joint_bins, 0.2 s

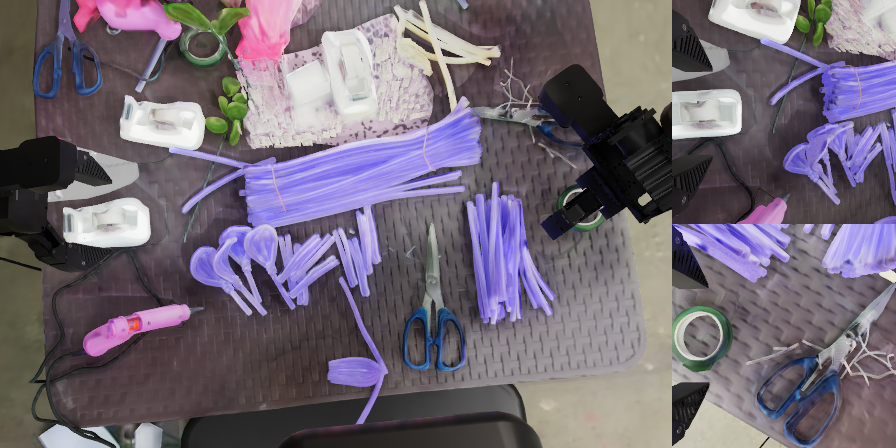R joints -42 -63 52 -104 -116 81 -46, 340 -303 22, 0 0 -100, 50 -86 0, 86. L joints -14 62 -22 -105 -2 18 -80, 379 279 54, -2 -42 -91, -100 7 -1, 79. Camera 155 23 1055, 18 -2 -98, -10 -99 0

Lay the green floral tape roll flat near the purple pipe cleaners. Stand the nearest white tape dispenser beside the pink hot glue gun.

122 127 139 127 135 123 136 195 129 125 126 133 125 124 130 176
